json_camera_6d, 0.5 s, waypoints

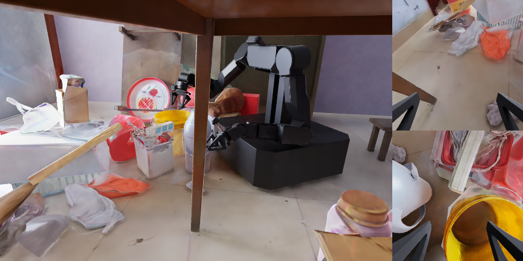R -113 -159 1490, -29 95 6, -85 -29 45, 74. L 53 76 1116, -87 48 -14, -18 -5 98, 99. Camera 731, 0 -94 -34
{"right": {"position": [-0.113, -0.159, 1.490], "rotation": [-0.444, -0.080, -0.893, -0.847, -0.288, 0.447], "gripper": 0.074}, "left": {"position": [0.053, 0.076, 1.116], "rotation": [-0.462, -0.878, -0.128, -0.180, -0.049, 0.982], "gripper": 0.099}}

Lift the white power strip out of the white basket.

{"right": {"position": [-0.172, -0.156, 1.467], "rotation": [-0.774, 0.173, -0.609, -0.632, -0.162, 0.758], "gripper": 0.076}, "left": {"position": [0.053, 0.076, 1.116], "rotation": [-0.462, -0.878, -0.128, -0.180, -0.049, 0.982], "gripper": 0.099}}
